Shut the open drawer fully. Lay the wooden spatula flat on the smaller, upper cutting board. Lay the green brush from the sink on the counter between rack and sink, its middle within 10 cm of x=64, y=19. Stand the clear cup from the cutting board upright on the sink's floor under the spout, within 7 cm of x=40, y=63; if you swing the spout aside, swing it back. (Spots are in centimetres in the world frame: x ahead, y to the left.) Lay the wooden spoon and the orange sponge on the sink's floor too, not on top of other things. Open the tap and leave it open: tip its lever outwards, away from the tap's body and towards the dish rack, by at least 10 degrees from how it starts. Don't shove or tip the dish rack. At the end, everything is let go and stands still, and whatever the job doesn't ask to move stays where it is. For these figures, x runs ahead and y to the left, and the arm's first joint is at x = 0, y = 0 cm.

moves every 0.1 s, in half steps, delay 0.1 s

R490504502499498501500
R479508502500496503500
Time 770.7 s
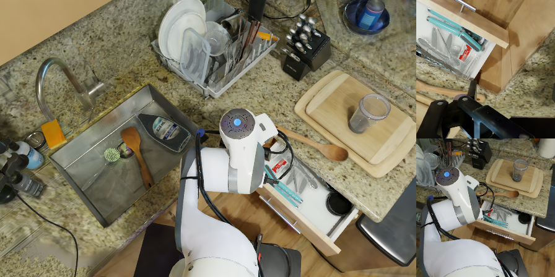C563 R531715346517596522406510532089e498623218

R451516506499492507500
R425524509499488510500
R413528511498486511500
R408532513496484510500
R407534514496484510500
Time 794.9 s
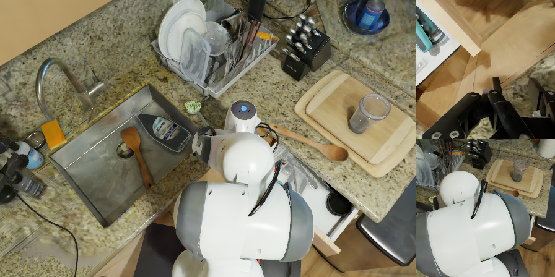C563 R525762366498600506400498499039e514619276

R544504424501536499500
R543506425503536500500
R542506427503534500500
R543510425503534500494
R545512427500534500494
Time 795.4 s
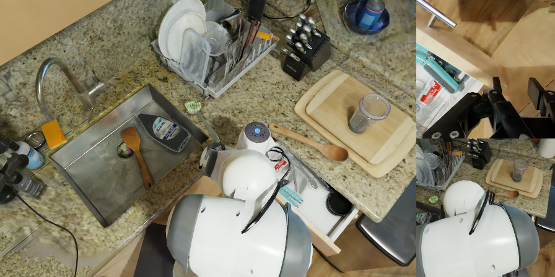C563 R536765349500600507403498522037e512617269

R542514429500534500500
R542520432501534501500
R542524435503532503500
R542528435504532504500
R543530436503530503500
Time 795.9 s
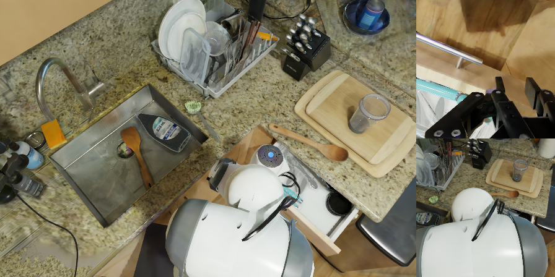C563 R544770335501600507409498541032e512616266

R546532436503528503500
R546536439501528501500
R546544442500526500500
R546552445500526500500
R547558448497526500500
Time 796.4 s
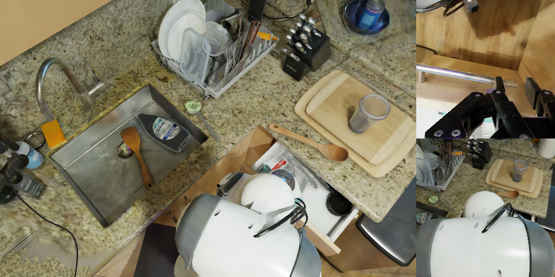C563 R553775321503600509419497558032e515617266

R547566453497524500500
R544566462496520499500
R535558475497516500500
R527558492499510501500
R523554505499508501500
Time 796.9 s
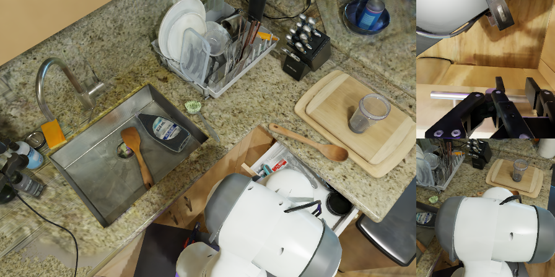C563 R560784310507600507428500569032e525620274

R520552516
R518550522
R518544522500502503500
R516538521
R515536522
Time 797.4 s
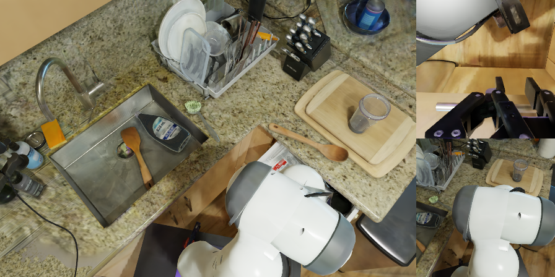C563 R563790308508600506430501572032e534625280

R512534525
R514534526
R512534525
R511530524
R509524522
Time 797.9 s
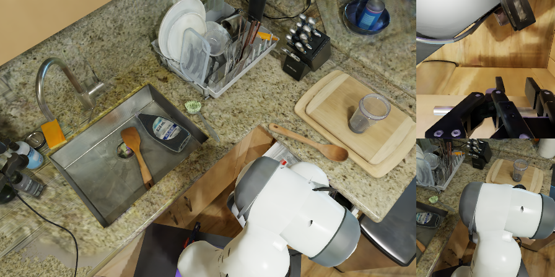C563 R564793309508599506431501572032e537627283

R508520521
R508518521
R508516518
R508516518
R506514517
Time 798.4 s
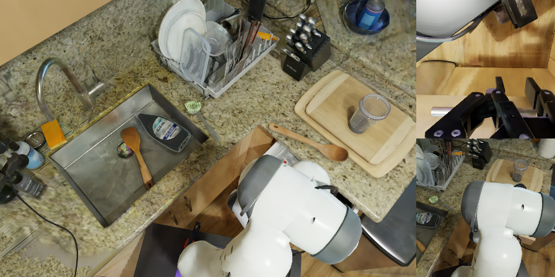C563 R565794310508600506431501572032e539629284

R502512513
R497508509
R496502504
R496498502
R496496499
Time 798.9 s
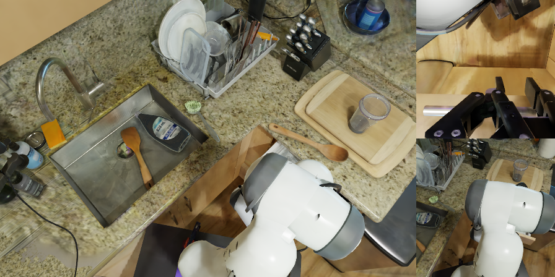C563 R565796312507600506430500572032e541630286

R497496497
R497496497
R497496497
R497496497
R497496497
R499494499
R499494499
R506494505
R513496512
R523496519501502499500
R533498529503502497500
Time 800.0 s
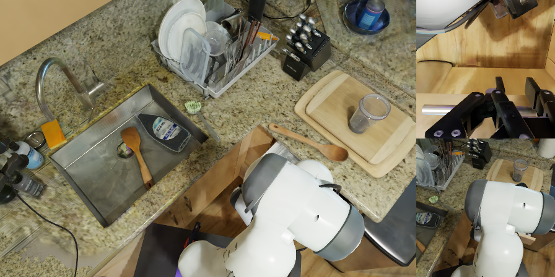C563 R565796312506600507430500572032e541630285

R551502545508502491500
R565506559511500486500
R577506570515500481500
R593510582519500477500
R600512589520502475500
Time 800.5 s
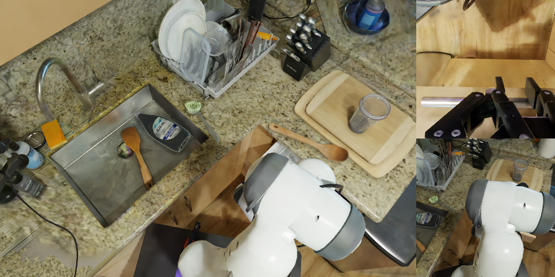C563 R571795318510599510430499572032e542631286

R602514590522502477500
R603514592522502477500
R602514593522502477500
R599516590522504477500
R597516589522504477500
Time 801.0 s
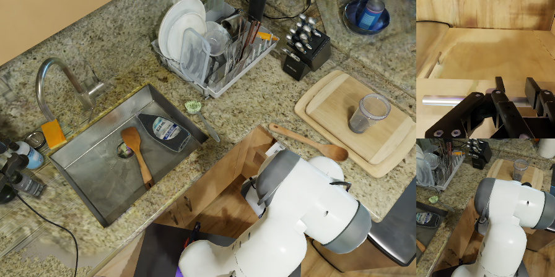C563 R585795331520596521429500571032e549637289

R595516586522504477500
R587516579519504480500
R573516566516504483500
R562516556514504485500
R554516548511504488500
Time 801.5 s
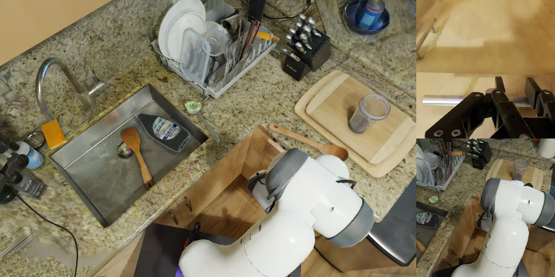C563 R597795343530591530430500571032e554644293

R544514538508504491500
R541514536507502493500
R538512533507502493500
R535512530505502494500
R533512529504502496500
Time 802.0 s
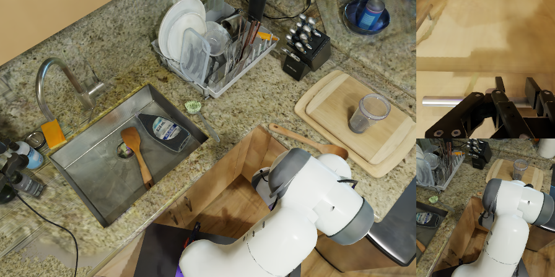C563 R602796347532589532430500571032e556647294

R532512527504502496500
R532512527
R530512526e499522524
R526512522e499520524
R522512518
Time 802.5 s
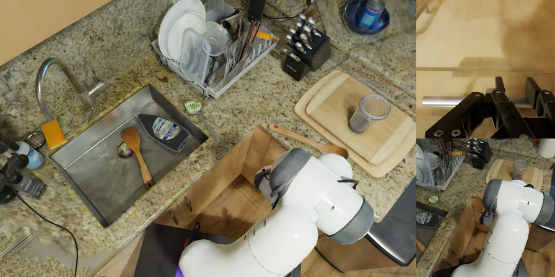C563 R605796350532589533430499571032e557648295

R517512516
R515512517
R513512515
R512512514
R509508511
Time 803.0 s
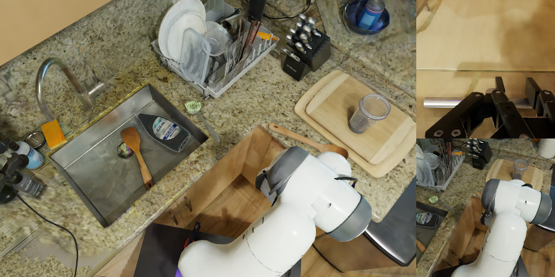C563 R606796351533589533430499571032e556649296

R504504507
R504500504
R503496503
R501494501
R501494501
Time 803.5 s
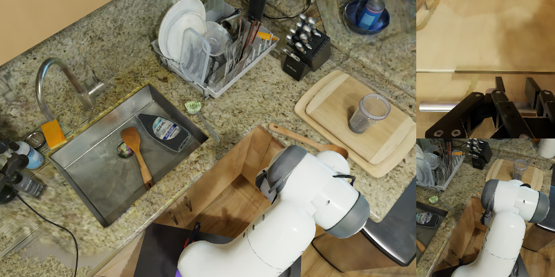C563 R607798352533588533430500572032e557650298

R501494501
R501494501
R501494501
R501494501
R501494501
R501494501
R493494493500502500500
R485494486499502501500
R465494464496500504500
R445492445492500506500
R432492433490500507500
R421490426490500510500
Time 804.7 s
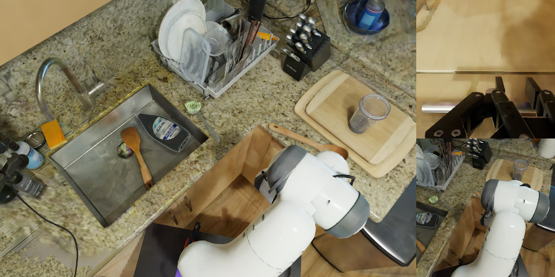C563 R605797350534588533431500572032e556649297

R423468422490500510500
R426448422490498510500
R439408431489496512500
R451378438488494513500
R469356451485492516500
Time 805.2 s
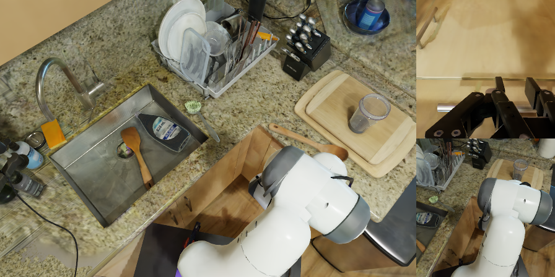C563 R599790344533589531431500572032e551641293

R480346460484492517500
R493348469482490516500
R502356474482488516500
R514374488482486516500
R527388506483486515500
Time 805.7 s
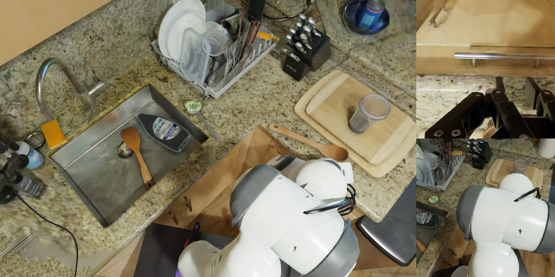C563 R604762344527592528429499570032e533623276

R539402523483484515500
R551416534482484513500
R556422539482486513513
R562426542483486515513
R565428545485488513510
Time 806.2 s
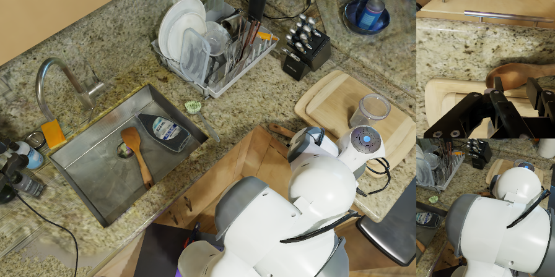C563 R615738353522594524425500566040e528620270

R568432548485488513500
R571436550485488513500
R571436553488488513500
R574438556488488513500
R577438559488488513500
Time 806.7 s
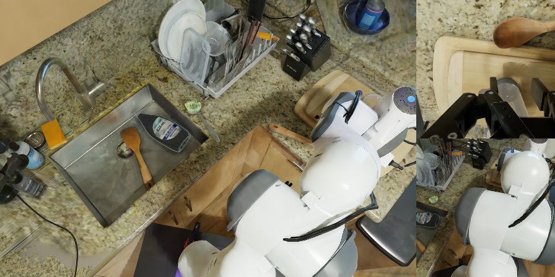C563 R630719364519596522423501564046e533623274

R580444564488488513500
R586450570489488512500
R583474570489488512500
R577496567490488510500
R554518548490490510500
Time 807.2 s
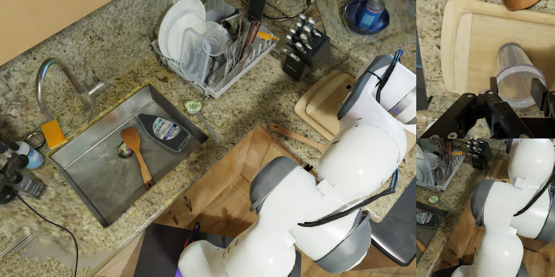C563 R646703376517597520422501563046e544631283

R544534541492490509500
R535542536493490510500
R529540533493490510500
R519536526493490510500
R512540519495490509500
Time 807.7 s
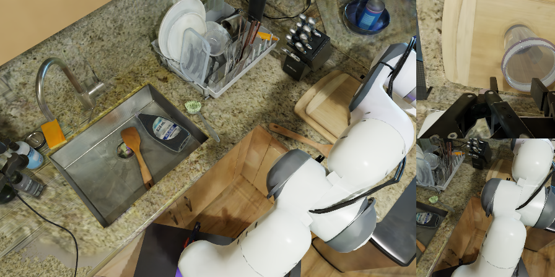C563 R656704384516597519422501562046e554643292

R503542514495490509500
R495544509495490509500
R490542505493490510500
R489540503493492510500
R487540502495492509500
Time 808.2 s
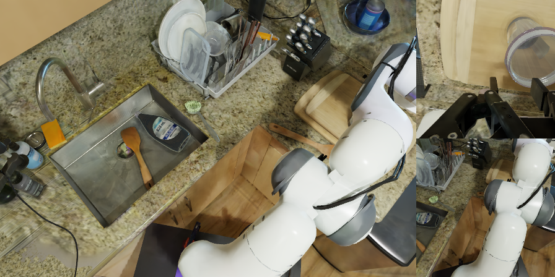C563 R659708387516597519421501562046e558649295

R489540500495492509500
R487538499495492509500
R486532498495492509500
R484528496495492509500
R483526495495492509500
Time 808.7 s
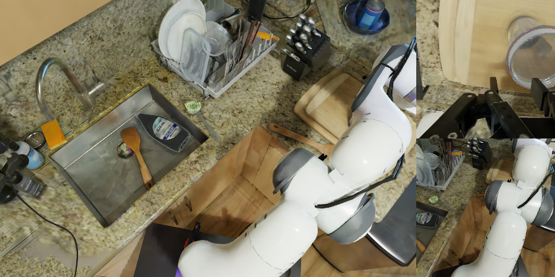C563 R660710388516597519421501562046e559651296

R483524495495492509500
R481524493495492509500
R484522496496492507500
R487514499497494506500
R493506499
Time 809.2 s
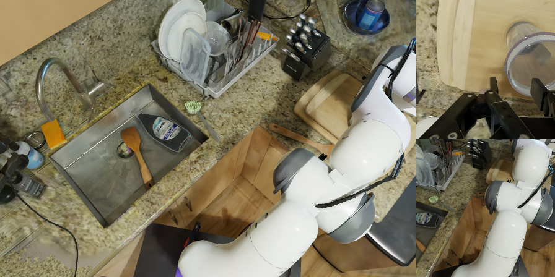C563 R659713388513598517420501560046e560652296

hold
hold
hold
hold
hold
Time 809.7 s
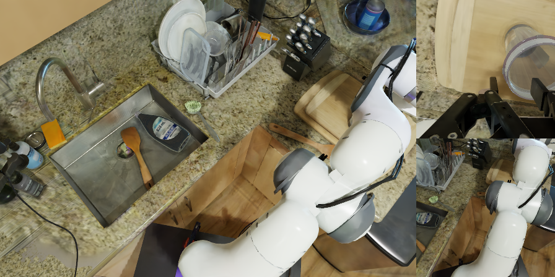C563 R658713388512598516419500559046e560653297

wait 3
R499512501
R500524503
R503542506
R506554508
R509554511
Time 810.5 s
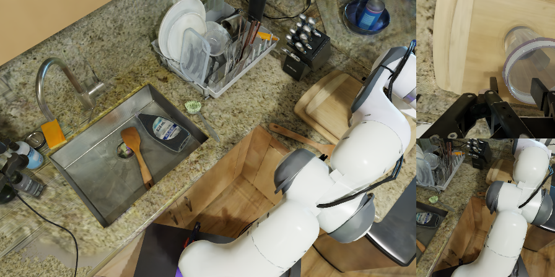C563 R658716388511598516419499559046e561654297

R507546510
R507536510
R506528508
R504522507
R504520507
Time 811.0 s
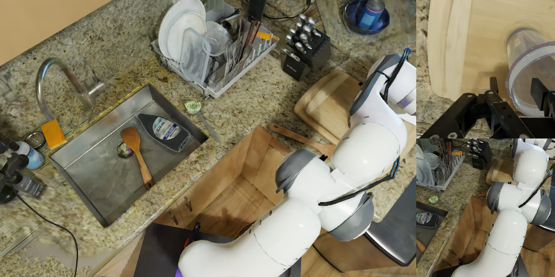C563 R659724389510598516419499559046e562657298

R503516506
R503518506
R503518506
R503518506
R503514506
